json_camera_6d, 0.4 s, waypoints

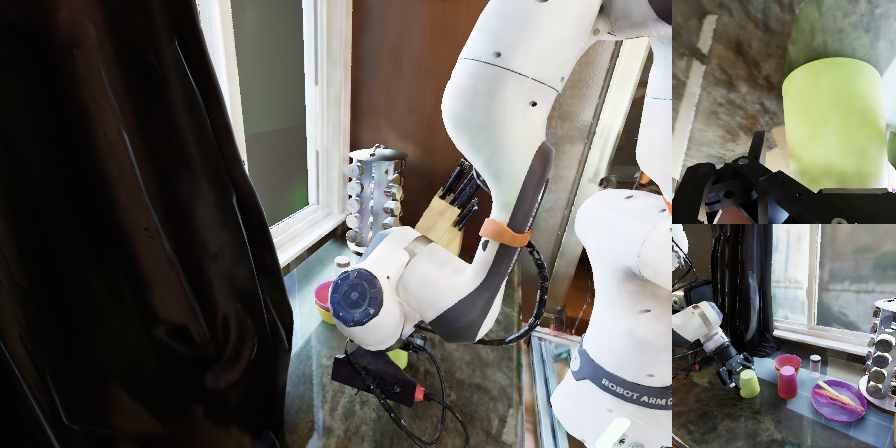R 120 246 676, 28 47 84, -91 -15 39, 88. Camera 534, 0 -92 -39
{"arm": {"position": [0.120, 0.246, 0.676], "rotation": [-0.310, 0.869, -0.385, -0.907, -0.150, 0.393], "gripper": 0.088}}

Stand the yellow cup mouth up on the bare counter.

{"arm": {"position": [0.116, 0.250, 0.683], "rotation": [-0.303, 0.870, -0.390, -0.918, -0.156, 0.366], "gripper": 0.048}}
